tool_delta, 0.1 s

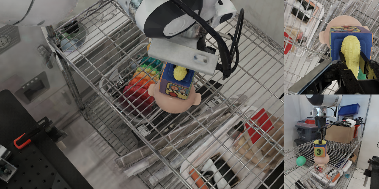R 101 692 417, 1 100 -1, -94 1 34, 29. Camera 852, 0 90 44, 100 0 0

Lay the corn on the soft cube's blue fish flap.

R503504502499499498471
